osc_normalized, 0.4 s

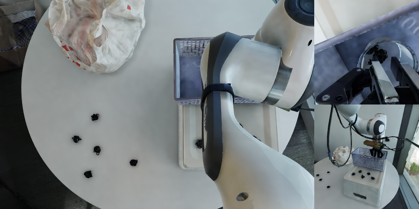R 657 -210 214, -1 0 -100, 42 91 -1, 26. Camera 447 -10 933, 19 6 -98, -2 -100 -7

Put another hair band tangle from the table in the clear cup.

[-0.023, 0.010, 0.114, 0.000, 0.004, 0.001, 0.42]
